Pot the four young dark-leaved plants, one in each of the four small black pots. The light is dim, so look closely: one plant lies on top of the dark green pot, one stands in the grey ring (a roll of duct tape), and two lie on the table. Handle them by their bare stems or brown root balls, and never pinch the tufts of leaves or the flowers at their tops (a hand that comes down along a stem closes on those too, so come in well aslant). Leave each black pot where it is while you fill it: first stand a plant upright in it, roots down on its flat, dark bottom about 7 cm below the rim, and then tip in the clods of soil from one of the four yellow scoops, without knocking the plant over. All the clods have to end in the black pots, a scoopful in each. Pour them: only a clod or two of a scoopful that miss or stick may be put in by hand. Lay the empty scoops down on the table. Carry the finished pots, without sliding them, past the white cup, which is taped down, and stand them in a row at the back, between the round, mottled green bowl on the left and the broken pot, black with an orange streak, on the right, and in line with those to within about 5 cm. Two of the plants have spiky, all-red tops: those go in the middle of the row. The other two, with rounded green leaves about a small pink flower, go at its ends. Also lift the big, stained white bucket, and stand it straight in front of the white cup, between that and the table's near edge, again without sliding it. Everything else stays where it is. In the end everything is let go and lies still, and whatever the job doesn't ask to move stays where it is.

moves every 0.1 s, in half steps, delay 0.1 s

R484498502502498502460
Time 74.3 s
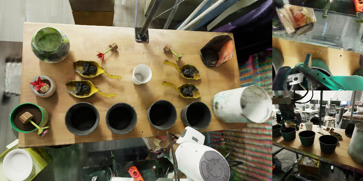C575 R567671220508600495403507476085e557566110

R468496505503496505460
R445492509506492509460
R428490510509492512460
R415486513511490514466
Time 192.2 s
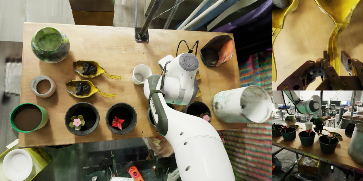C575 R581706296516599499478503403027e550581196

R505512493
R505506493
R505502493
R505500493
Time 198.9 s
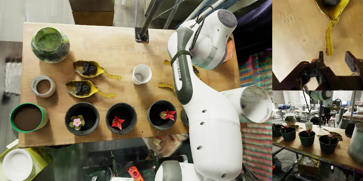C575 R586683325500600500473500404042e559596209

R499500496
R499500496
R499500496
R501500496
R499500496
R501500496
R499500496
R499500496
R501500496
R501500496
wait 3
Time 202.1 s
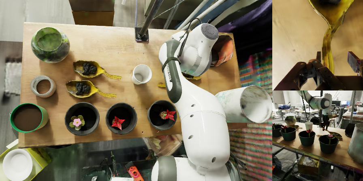C575 R586702322501600497472498404050e559600211

R500516518507500503500
R500512518507500503500
R500512518
R499512515
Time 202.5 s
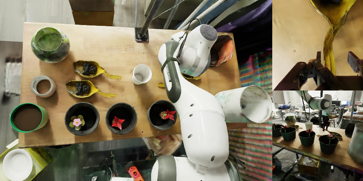C575 R586703322501600499472499404050e559600212

R501510512
R502506508
R501502506
R501498506
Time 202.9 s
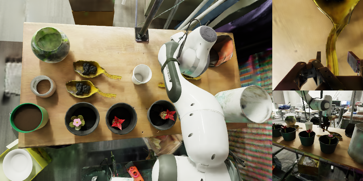C575 R586704323500600500472500404050e559601212

R501496506
R501496504
hold
hold
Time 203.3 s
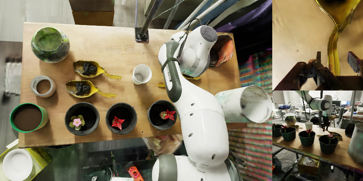C575 R586704324500600501472501404050e559601212

hold
hold
hold
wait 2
R500500498498500500460
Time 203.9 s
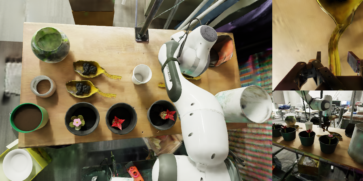C575 R586704324500600501472501404050e559602212

R500500498498500500460
R500500498498500500460
R500500498498500500464
R500500498500500500473
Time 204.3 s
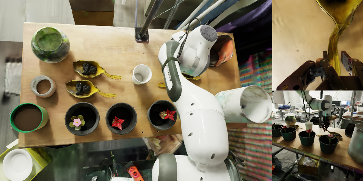C575 R586704324500600500472500404027e559602212

R500500498500500500473
R500500500500500500473
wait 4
R500484500
R500468500
R497440497500502500490
R497416495500504500490
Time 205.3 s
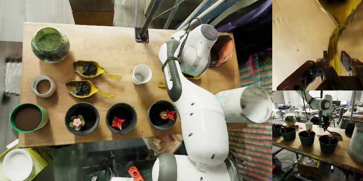C575 R586703324500600500473500404027e560601212

R492398481500512498490
R487390472500520498490
R480392459499528496490
R477398452497532497490
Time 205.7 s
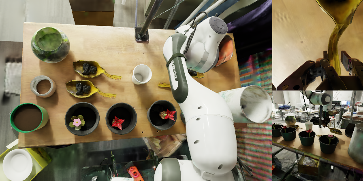C575 R584690325498600501468500405027e559597210

R472406439497538495490
R472412431496540493490
R468424421496548493490
R464432414497552495490
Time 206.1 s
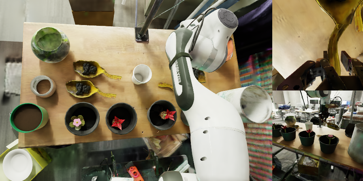C575 R579676321497600501453500412027e557589204

R466452415497550495490
R474468422497542495490
R482482432497534495490
R491490443499528494490
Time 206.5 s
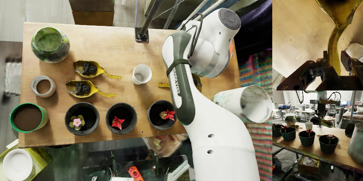C575 R573669313498600500435499424027e554582197

R496494454499522494490
R499496459501520494490
R498496464503520493490
R498496466503520493490
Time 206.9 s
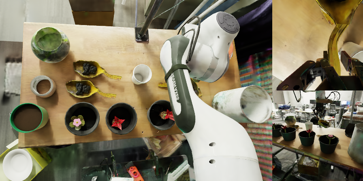C575 R571668309497600498428497431027e553579193

R497494468503518493490
R502494473503512493490
R505494478505510493490
R509496484505506493490
